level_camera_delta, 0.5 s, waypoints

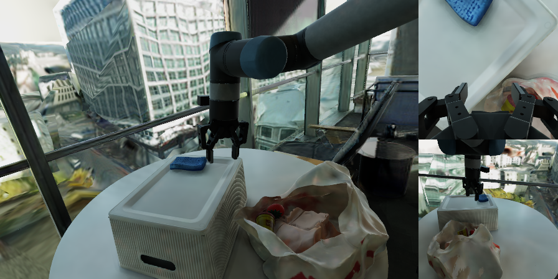R 9 253 551, -12 99 -3, 92 12 37, 63. Camera 491, -4 34 94, 99 11 0

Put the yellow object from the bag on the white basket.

R583550412499572486500
